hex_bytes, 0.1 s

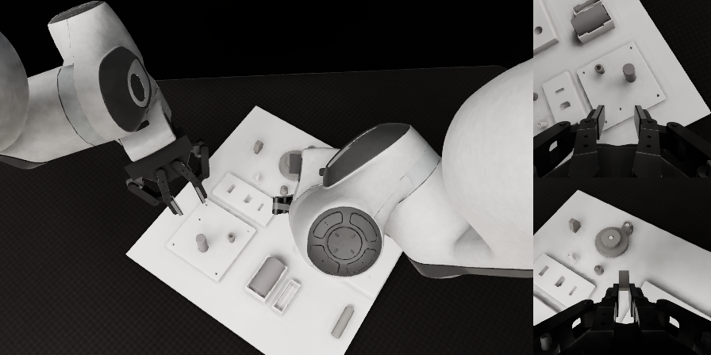R 74 690 352, 0 83 56, 100 2 -4, 11. L -127 693 358, 30 91 -29, -87 13 -48, 34. Camera 771, 0 87 50, 100 0 0

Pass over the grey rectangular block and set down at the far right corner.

8018888197B07FF878FFF7DC8A28168508437CBCDC
